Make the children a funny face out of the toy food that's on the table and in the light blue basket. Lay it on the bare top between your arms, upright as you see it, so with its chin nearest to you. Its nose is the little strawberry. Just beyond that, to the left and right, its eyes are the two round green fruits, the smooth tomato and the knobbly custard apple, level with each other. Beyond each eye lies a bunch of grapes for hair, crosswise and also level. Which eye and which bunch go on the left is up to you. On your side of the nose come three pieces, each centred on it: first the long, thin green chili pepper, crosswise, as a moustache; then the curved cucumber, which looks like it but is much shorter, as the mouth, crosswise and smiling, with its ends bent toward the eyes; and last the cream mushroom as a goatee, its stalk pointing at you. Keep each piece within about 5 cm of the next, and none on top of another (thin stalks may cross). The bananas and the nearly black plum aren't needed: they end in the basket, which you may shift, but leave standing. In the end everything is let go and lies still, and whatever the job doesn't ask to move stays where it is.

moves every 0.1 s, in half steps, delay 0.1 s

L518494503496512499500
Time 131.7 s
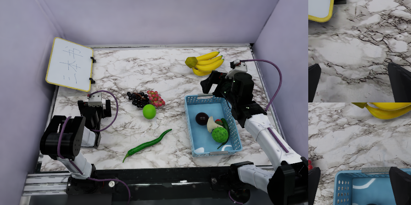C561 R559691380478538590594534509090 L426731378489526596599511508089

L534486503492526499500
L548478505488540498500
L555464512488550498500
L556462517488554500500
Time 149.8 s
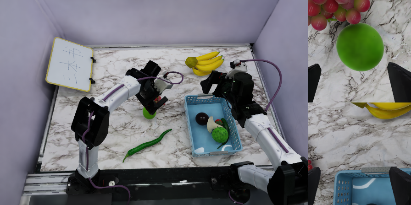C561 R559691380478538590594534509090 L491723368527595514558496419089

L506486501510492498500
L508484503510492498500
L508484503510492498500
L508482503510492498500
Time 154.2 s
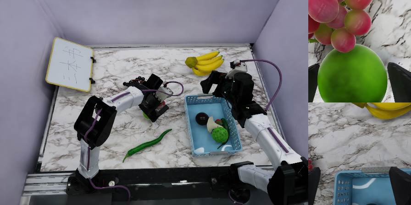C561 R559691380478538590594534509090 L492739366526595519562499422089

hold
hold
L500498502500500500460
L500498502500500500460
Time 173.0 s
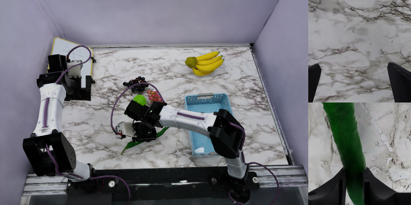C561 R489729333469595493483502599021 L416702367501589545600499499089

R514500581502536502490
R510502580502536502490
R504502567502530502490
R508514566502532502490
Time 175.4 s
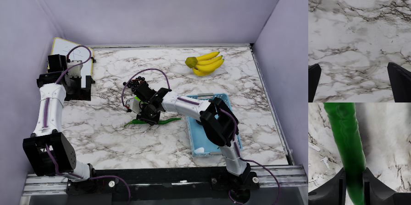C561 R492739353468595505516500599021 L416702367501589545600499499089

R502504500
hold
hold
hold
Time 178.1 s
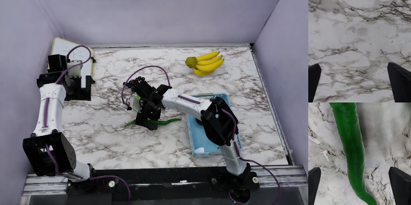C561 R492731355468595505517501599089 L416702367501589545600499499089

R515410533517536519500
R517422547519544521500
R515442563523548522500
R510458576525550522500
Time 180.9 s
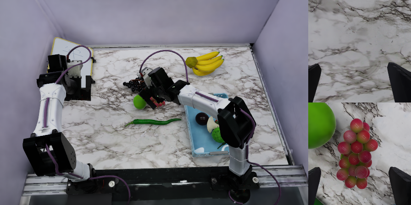C561 R498721381463577553568484572089 L416701367501589545600499499089

hold
hold
R499526504
R498546512498496500500
R498548512
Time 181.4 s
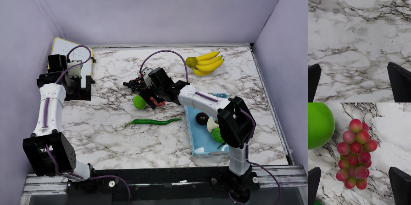C561 R498722381463576553568484571089 L416701367501589545600499499089

R500556514
R499556508498494500500
R495552505498492500500
R493538503498492500500
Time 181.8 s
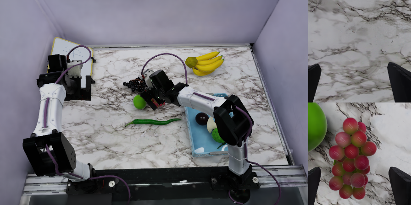C561 R500729383464577553569483570089 L416701367501589545600499499089

R493534505500492500500
R493532503500492500500
R494534501498492500500
R496532499498492500500
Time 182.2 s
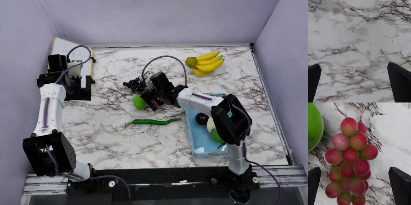C561 R500732384464576554569483570089 L416701367501589545600499499089

R496532499496492499500
R496534497496492499500
R496534499496492499500
R494532497496492499500
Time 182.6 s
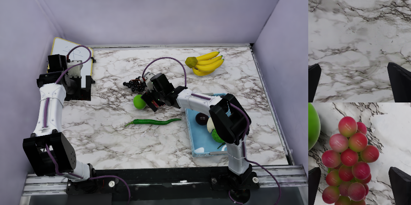C561 R500734384464576554569483570089 L416701367501589545600499499089

R494526497496492499500
R494520497496492499500
R494516497498492500500
R495516495496494499500
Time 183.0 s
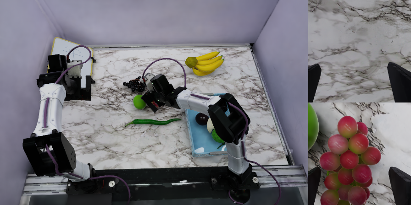C561 R500736384464576554569483570089 L416701367501589545600499499089

R495518495496494499500
R497516495496494499500
R497512495
R498504498
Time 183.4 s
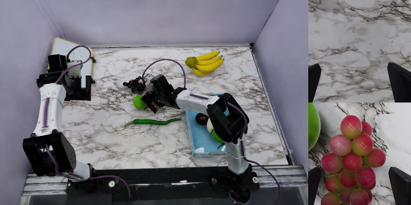C561 R500738384463577552568484572089 L416701367501589545600499499089

hold
R500498500500500500460
R500498500500500500460
R500498500500500500460
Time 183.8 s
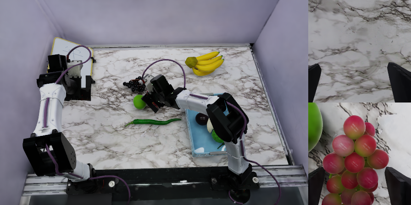C561 R499738384462577552567484573065 L416701367501589545600499499089

R502498500500502498460
R500498500500500498460
R500498500500500500460
R500498500500500500460
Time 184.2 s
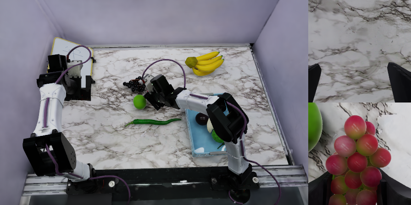C561 R499738384462577552567484573048 L416701367501589545600499499089

R500498500500500500460
R500488500
R500478500
R500460500
R500446500
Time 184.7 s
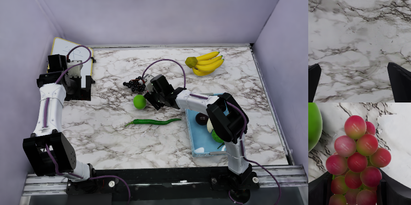C561 R499738384462577551567484573047 L416701367501589545600499499089

R500424500
R497402504
R495404507505500505490
R493414507507500505490
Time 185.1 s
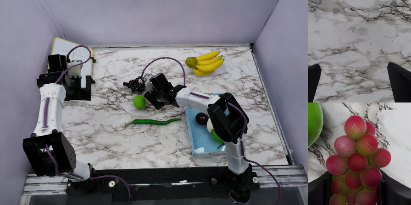C561 R500735383464580549566485573047 L416701367501589545600499499089

R495432505507500505490
R495448503507500505490
R497452506507500505490
R495450507507500507490
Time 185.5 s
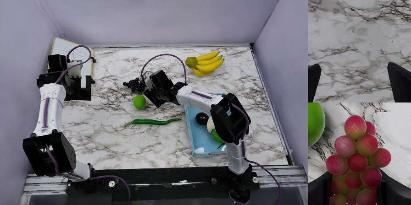C561 R500732383464580549566485573047 L416701367501589545600499499089

R495452509507500507490
R493460509507500507490
R493474507505500505490
R498496502
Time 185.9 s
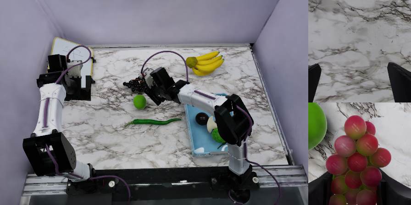C561 R499725384462577552567484573047 L416701367501589545600499499089

R500508500
R500512500
R500512500
R500510500
R500510500
R498510500
R500510500
R500510500
R500510500
R507512517498488498490
R517512535498476498490
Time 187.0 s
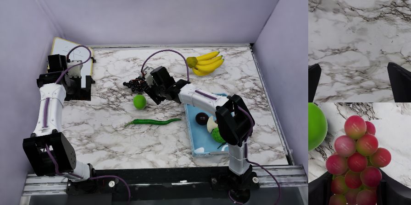C561 R499724384462576552566484573047 L416701367501589545600499499089

R524514552498462500490
R527510559500452500490
R522506554500442500490
R514506543498436500490
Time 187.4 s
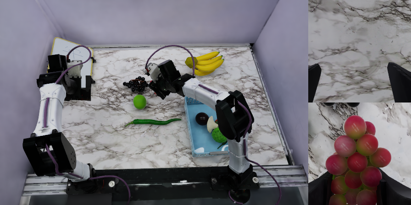C561 R506726395455576546555483582047 L416701367501589545600499499089

R509510534496432499490
R512518528494432499490
R511530518492432499490
R514538512490436498490
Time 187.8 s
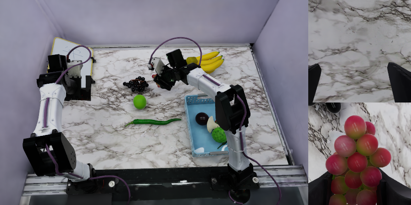C561 R507726404445575536534481592047 L416701367501589545600499499089

R511536496490448498490
R503538482488462500490
R498536471488474500490
R494530475490480502490
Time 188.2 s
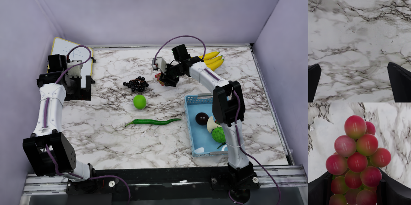C561 R511731409440577524515482597047 L416701367501589545600499499089

R493528481491486503490
R493522483491490503490
R493522483491492505490
R493522483491494505490
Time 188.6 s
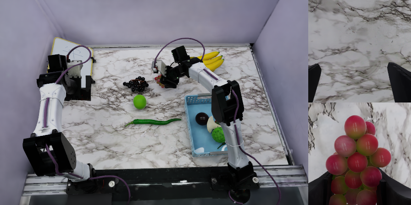C561 R511734408440577520510482598047 L416701367501589545600499499089

R493526483491494505490
R493530483491494505490
R493532483491494503490
R495530481490494502490
